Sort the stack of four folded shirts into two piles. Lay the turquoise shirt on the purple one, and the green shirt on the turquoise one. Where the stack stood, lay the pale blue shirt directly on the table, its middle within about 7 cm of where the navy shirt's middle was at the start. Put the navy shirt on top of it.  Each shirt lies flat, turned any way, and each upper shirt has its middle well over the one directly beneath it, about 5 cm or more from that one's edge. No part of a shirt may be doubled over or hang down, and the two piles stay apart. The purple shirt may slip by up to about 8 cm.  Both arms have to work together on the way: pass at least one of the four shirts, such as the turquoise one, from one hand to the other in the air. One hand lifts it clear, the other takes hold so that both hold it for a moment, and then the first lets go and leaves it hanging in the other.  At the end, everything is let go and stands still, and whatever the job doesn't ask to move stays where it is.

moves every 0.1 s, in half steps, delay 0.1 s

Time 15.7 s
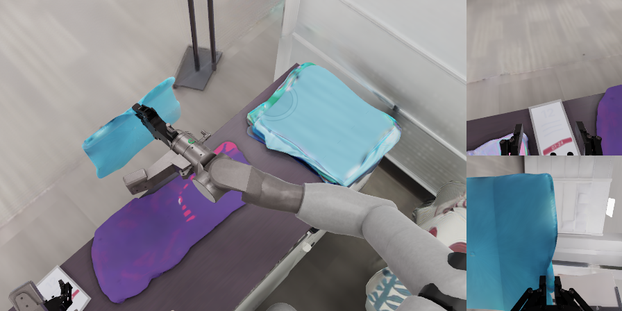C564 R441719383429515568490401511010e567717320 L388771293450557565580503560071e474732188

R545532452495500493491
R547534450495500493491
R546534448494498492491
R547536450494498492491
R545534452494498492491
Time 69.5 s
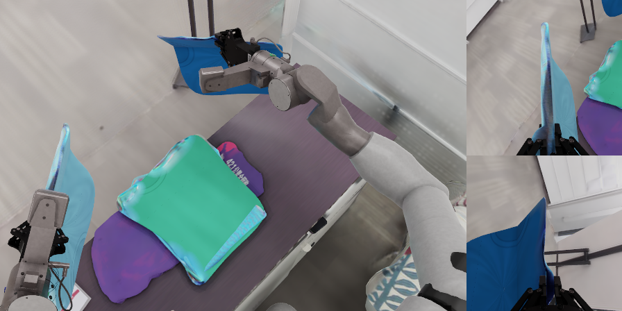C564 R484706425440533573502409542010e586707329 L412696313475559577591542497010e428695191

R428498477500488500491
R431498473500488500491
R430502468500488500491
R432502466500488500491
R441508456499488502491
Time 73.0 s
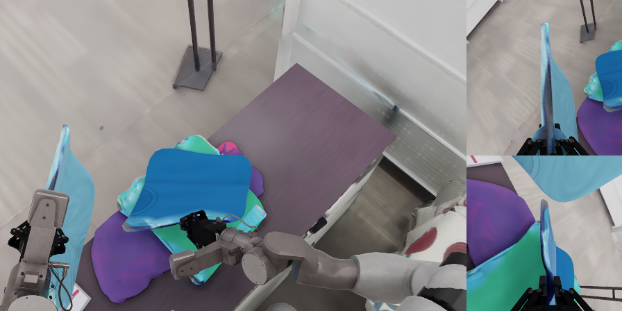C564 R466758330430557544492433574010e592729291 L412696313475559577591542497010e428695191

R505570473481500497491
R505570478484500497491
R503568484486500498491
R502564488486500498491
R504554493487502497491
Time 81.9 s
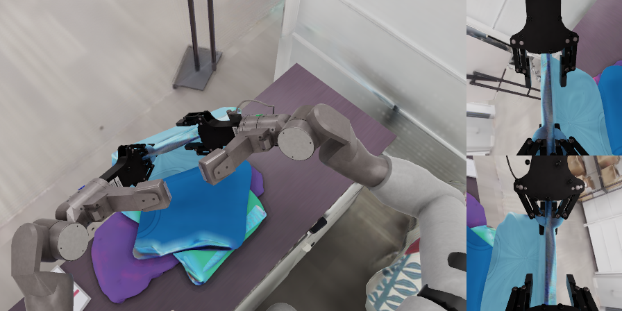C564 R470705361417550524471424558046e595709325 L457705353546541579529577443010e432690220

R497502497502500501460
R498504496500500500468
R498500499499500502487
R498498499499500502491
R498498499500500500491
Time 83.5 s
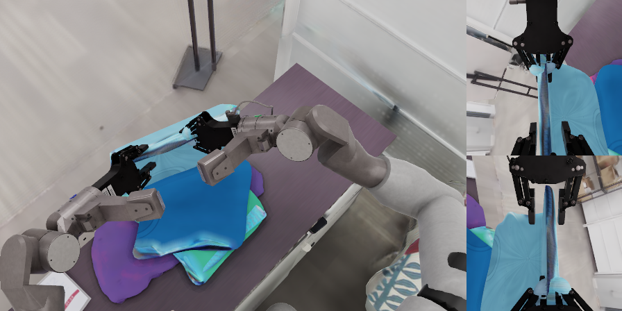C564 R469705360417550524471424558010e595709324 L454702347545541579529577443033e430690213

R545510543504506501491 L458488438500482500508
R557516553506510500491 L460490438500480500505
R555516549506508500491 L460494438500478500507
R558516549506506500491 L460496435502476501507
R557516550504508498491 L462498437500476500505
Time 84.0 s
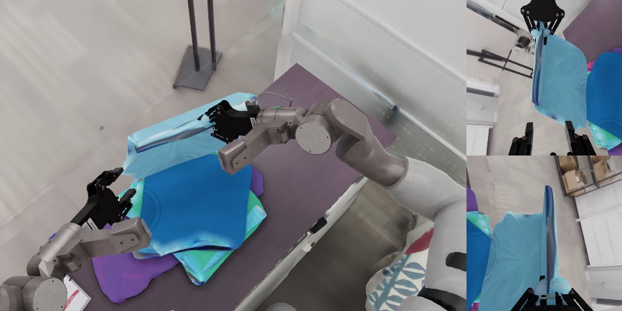C564 R479706370417546530475420555010e604708321 L445700331532542585538576448044e426691195

R557518550504508498491 L462498437500474500508
R557516550504508501491 L460498435502474501507
R557516550504508501491 L463500435500476500500
R557518550504508498491 L462500437500474500507
R559516552504508498491 L460498435502474501506
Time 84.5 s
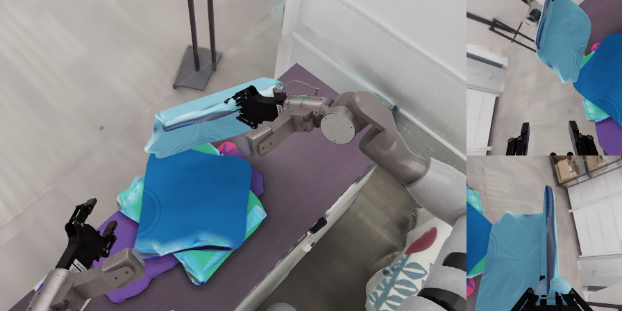C564 R493709382418544537479417552010e612706317 L436699316513542590549576458054e427689176

R555514549504508501491 L463500438500476500500
R555514549504508501491 L476500464499486502500e512496463
R558516549506508500491 L489500488e506504490
R557514550506508500491 L494498498
R557516550504508501491 L494498500
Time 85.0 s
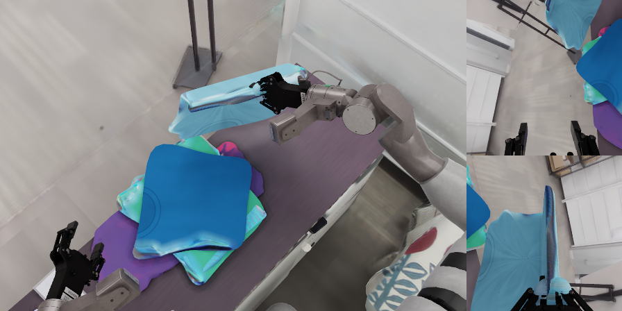C564 R506711394420541544483414549010e617705313 L431699306502542591553577464058e430687165

R557514550504508501491 L493498499
R557514548504508501491 L493498499
R555512549504508501491 L493498499
R559514552504508501491 L494500500
R557514550504508501491 L496500499
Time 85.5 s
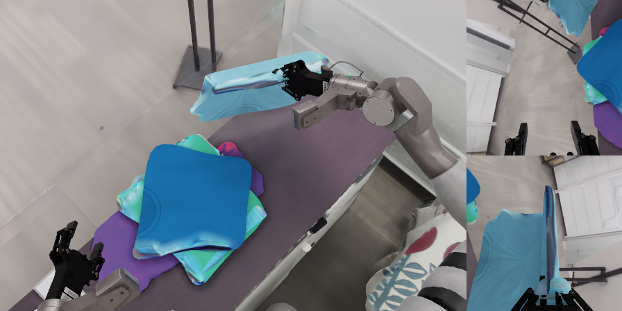C564 R519714406422537550487412546010e619705310 L431699306501542591553577464058e430687165

R557514550504508501491
R557512550506508500491
R555510549506508500491
R555510549504508501491
R557510550504508501491
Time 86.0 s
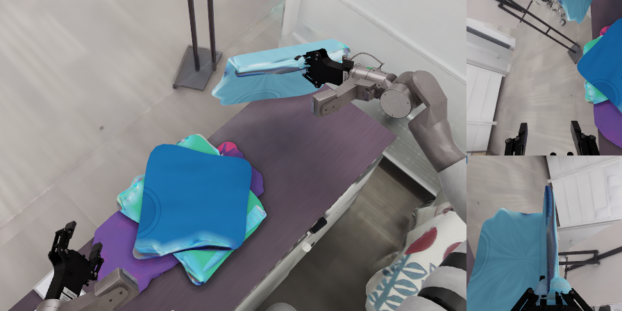C564 R533717418425534557491410542010e619704310 L431699306501542591553577464058e430687165

R557506550507508501491
R557506550507508501491
R557508550504508501491
R554508551504508501491
R554512548504508501491
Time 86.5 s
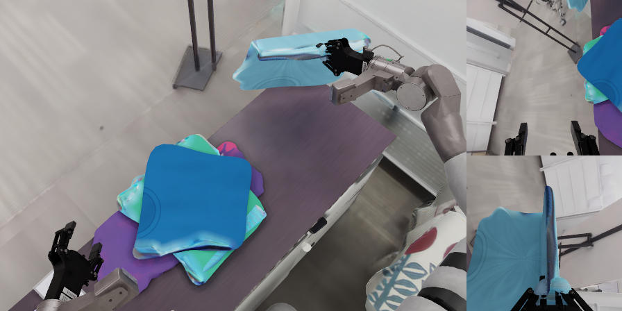C564 R547719431428530563495408538010e619703313 L430699306501542591553577464058e430687165

R556516545504508501491
R558516543503508500491
R555526533500508500491
R555536525499508502491
R551542517497506500491
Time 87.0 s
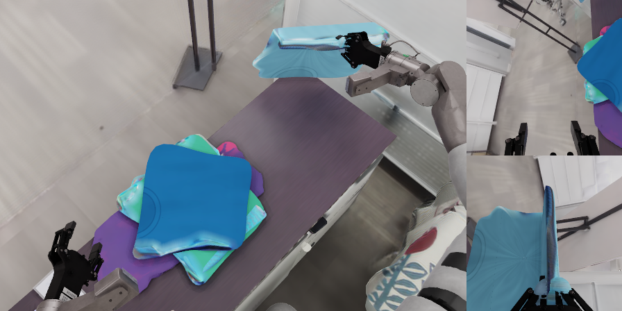C564 R560725440432527568498407536010e617702316 L430699306501542591553577464058e430687165

R533546491493504499491
R516550469488502498491
R508556457486500498491
R508560450486500498491
R508558444487502500491
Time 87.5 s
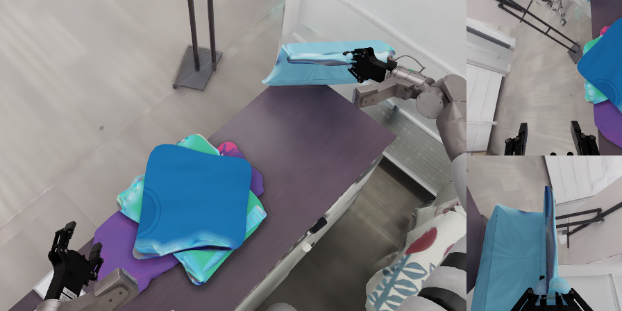C564 R566736435434533567499410543010e619703312 L430699306501542591553577464058e430687165

R505552444487500500491
R503550443490500499491
R506546443490500499491
R508548441490500499491
R506546443493500499491
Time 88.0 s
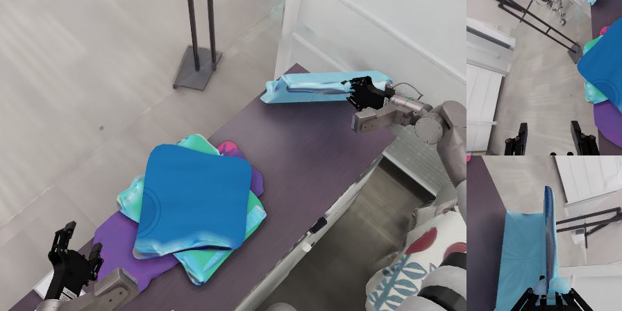C564 R566749421434539564499414551010e623707302 L430699306501542591553577464058e430687165

R506546440493500499491
R506544440493502499491
R506544443
R505546441496500499491
R506552440494500498491
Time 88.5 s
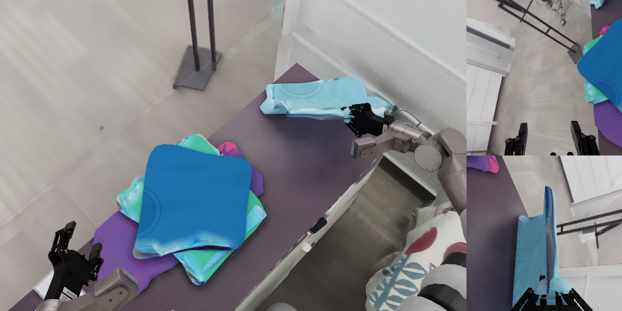C564 R566758407434541563499416554010e625710290 L431699306501542591553577464058e430687165

R506554440
R506554440500500500491
R505554441
R504558446503500500491
R504560449508500499491
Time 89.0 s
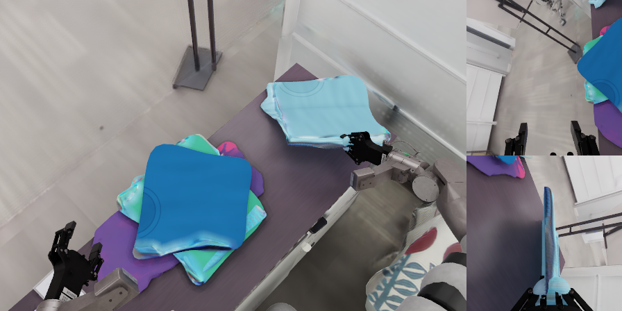C564 R567770394434541563499415553010e625712280 L431699306501542591553577464058e430687165

R504562449506500500491
R504560461507500501491
R502552476510500501491
R501546483508500499491
R500536487506500500491
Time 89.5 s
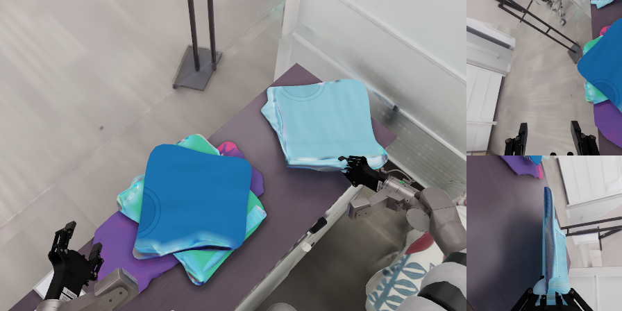C564 R568783385434534567499411545010e621716276 L431699306501542591553577464058e430687165

R501530490504500501491
R499524492504500501491
R499520492
R501516493503500500491
R501516496
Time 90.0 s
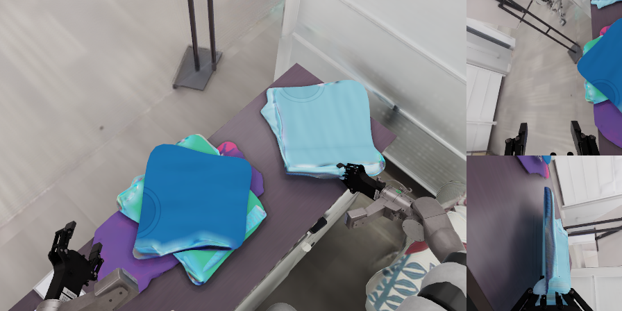C564 R568789383434531568499408540010e618718277 L431699306501542591553577464058e430687165

R501518496503502500491
R501518496
R502518494501500498491
R502514494
R501510496
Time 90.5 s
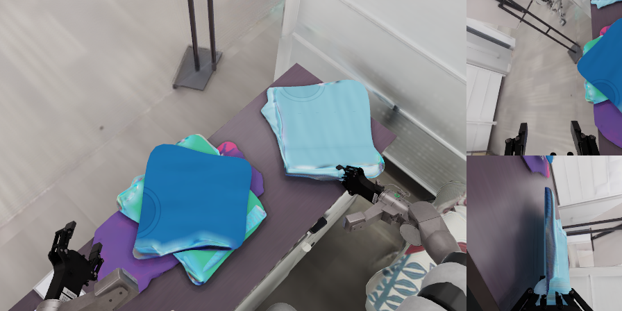C564 R567791382434528570500407537010e617720278 L431699306501542591553577464058e430687165

R503508497
R503508497
R503506497
R501504498
R501504498
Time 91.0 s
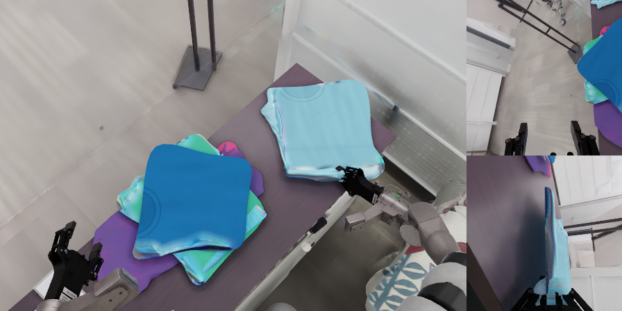C564 R568792382434528569499407537010e616720278 L431699306501542591553577464058e430687165

hold
hold
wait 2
R500500497500500500515
R501500493500500500515
R501494474500500500514
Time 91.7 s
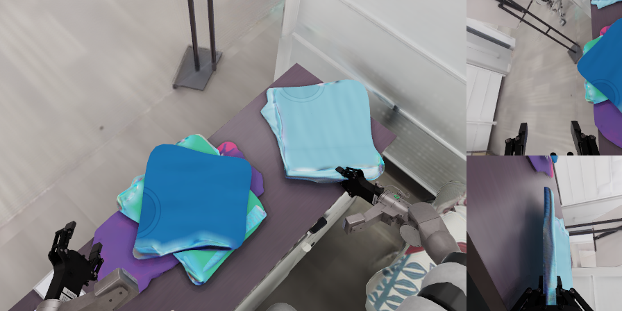C564 R568792382434529569498407538016e617719277 L431699306501542591553577464058e430687165

R500490456502500501505
R503460440500502503508
R503430434502502501506
R476418454494500500509
R452426473486500501506
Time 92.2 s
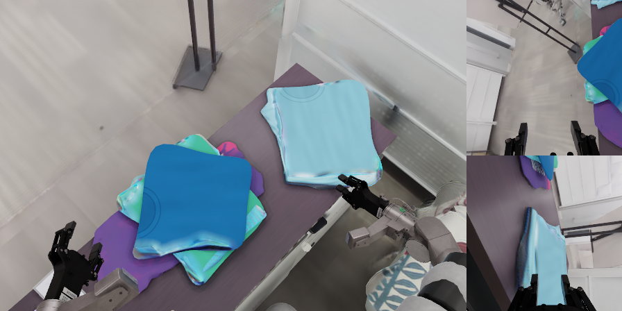C564 R567785369434531569498408540032e622714265 L431699306501542591553577464058e430687165

R433444483486498501507
R432474482486498501500
R429486479485498503500
R426490480483498501500
R423488483483500501500
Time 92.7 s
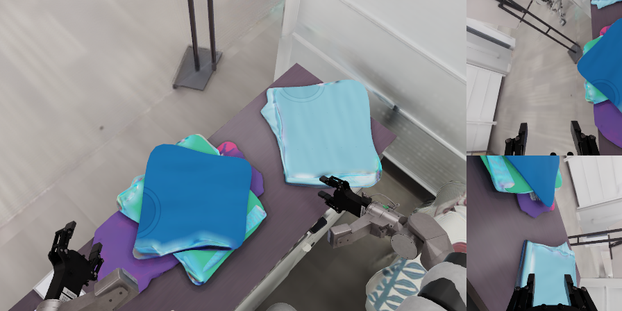C564 R552778364434543562496416554040e624712258 L431699306501542591553577464058e430687165

R423486483483500504500
R423486480483498504505
R425488481485498503505
R422488481485498503500
R423488480485500503500
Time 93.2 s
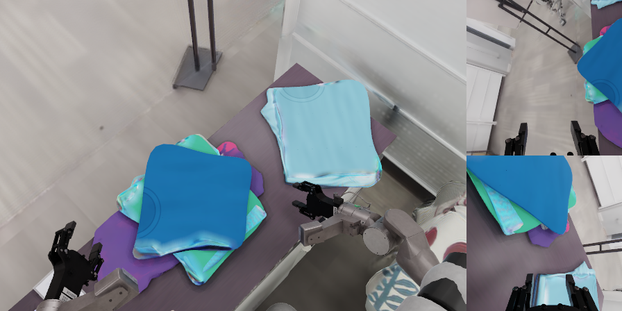C564 R534778358435554553495426568044e620716260 L431699306501542591553577464058e430687165

R423486480485500503500
R421488479483498504500
R423486480483498504500
R424488478485500503500
R423488477485500503500
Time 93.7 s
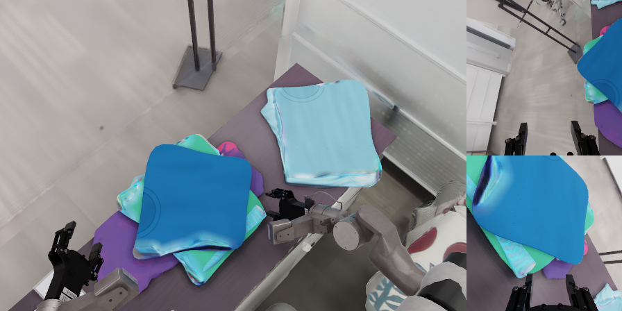C564 R517779351435562543494439579044e613722263 L431699306501542591553577464058e430687165

R424488475485498503505
R424486475485498503505
R427488475485500503500
R425488474485500503500
R427492472483498501500
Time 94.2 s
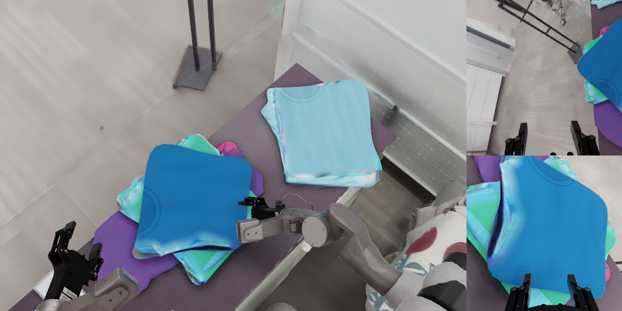C564 R500779343435569532493453588049e602728268 L431699306501542591553577464058e430687165

R425490474485498503500
R427490475485500503500
R428492471483500501500
R428492471485500503500
R432490475486500504500
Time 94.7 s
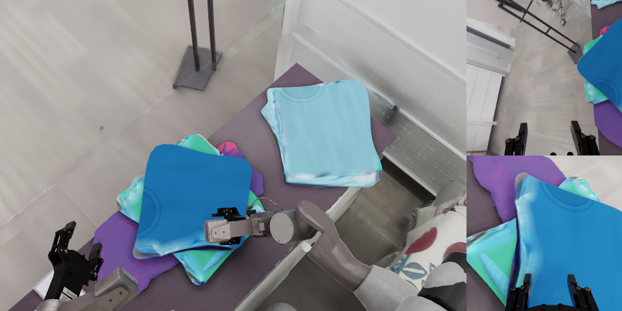C564 R483779335436574520492468594049e590732272 L431699306501542591553577464058e430687165

R443492478487498503500e464506527
R453492481490500502500e474504531
R464494490494500500500
R471494491494500500500
R474492494
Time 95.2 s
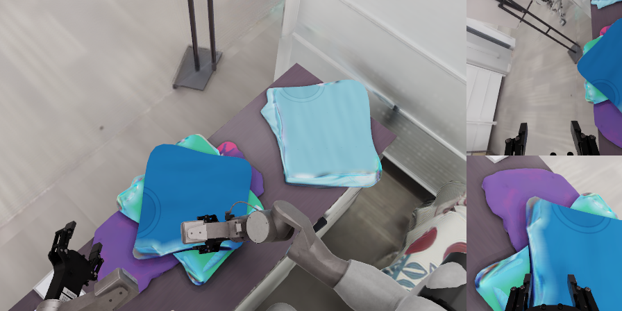C564 R472779329435576512492478597049e582733277 L431699306501542591553577464058e430687165

R477492494496500502500
R483494496e495500519
R484494497496500502500e498498522
R487496500
R486494501
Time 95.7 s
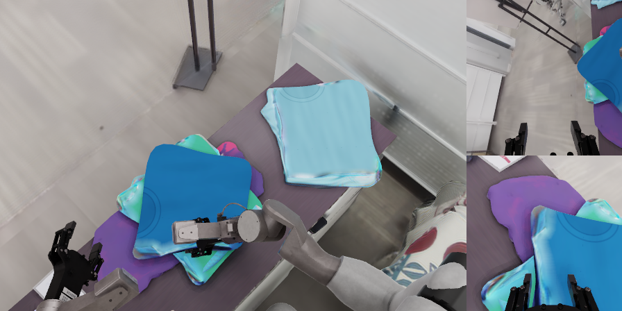C564 R467779327435576508491482598049e580733280 L431699306501542591553577464058e430687165

R486494498499500502500
R490494499
R493494502
R496494502
R496494502
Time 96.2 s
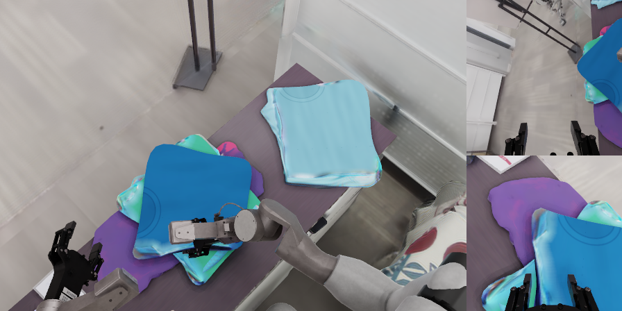C564 R466779326435576507491483598049e578734280 L431699306501542591553577464058e430687165

R496494502
R496494502
R496494502
R497496503
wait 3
R501520498
R503540497
R506550492498502499500
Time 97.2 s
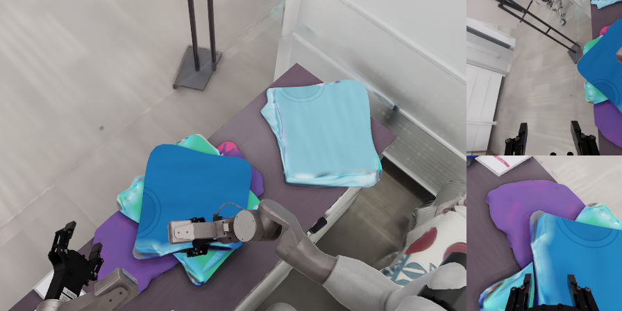C564 R465781327434575508491482598049e578734280 L431699306501542591553577464058e430687165

R505546494
R505534494e508498506
R505526497e510498513
R505518497500500497480
R501510498500500497480
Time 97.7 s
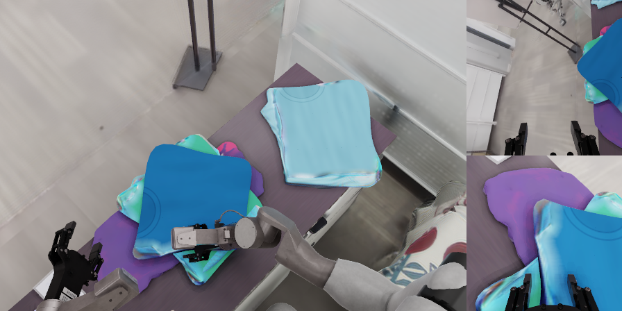C564 R466789326435575508493483598045e579734280 L431699306501542591553577464058e430687165

R498510499500500500460
R496512499500500500469
R498510499500500500483e503498513
R500504500500500500491e505498512
R501468508510498498491
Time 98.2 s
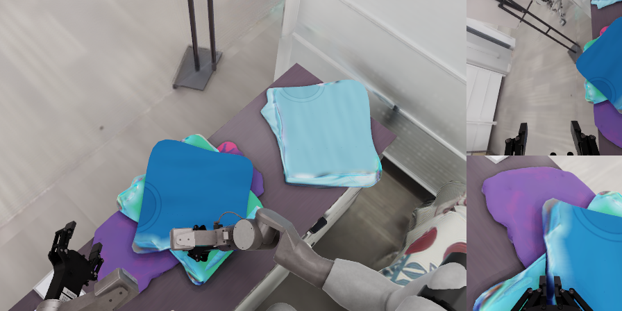C564 R465790326434575508493483598010e579733281 L431699306501542591553577464058e430687165

R497432516518500500491
R491402529529498503491
R493396539533498501491
R494394550534498503491
R492394556537498505491
